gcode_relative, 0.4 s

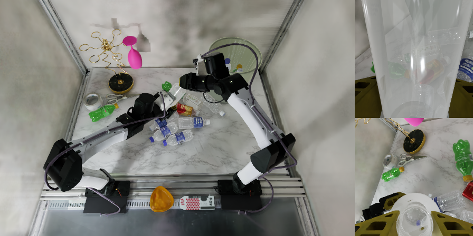R 360 -44 336, 47 66 -59, 32 -75 -58, 28. L 338 18 233, 70 -59 -40, -71 -66 -26, 57. Camera -166 -6 965, 50 -1 -87, -1 -100 1

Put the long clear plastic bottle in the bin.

T1 G91 G1 X0.0 Y0.0 Z0.3 A0.0 B0.0 C0.0 S20.7
T2 G91 G1 X0.0 Y0.6 Z-0.2 A0.0 B0.0 C0.0 S84.3
